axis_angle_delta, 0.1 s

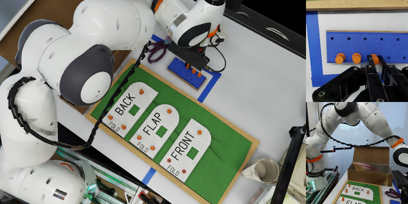R 573 -180 52, -20 5 -98, 19 98 1, 12. Camera 142 -297 1051, 22 17 -96, 45 -89 -5

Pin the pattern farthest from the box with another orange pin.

position: -1.7 -0.3 3.7; rotation: -0.88 0.47 0.08 0.7; gripper: 0.0
